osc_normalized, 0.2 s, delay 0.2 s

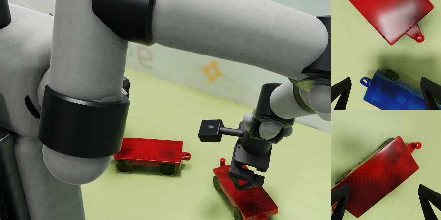R 358 -214 97, 16 24 -96, 94 27 22, 89. L 371 140 94, 15 -21 -97, -93 31 -21, 89. Camera -364 -460 792, 69 42 -59, 52 -86 0

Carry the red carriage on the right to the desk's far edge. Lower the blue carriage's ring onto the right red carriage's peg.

[-0.017, 0.004, -0.004, 0.040, -0.057, -0.401, -0.99, 0.008, 0.087, 0.001, -0.041, -0.050, 0.472, -1.00]
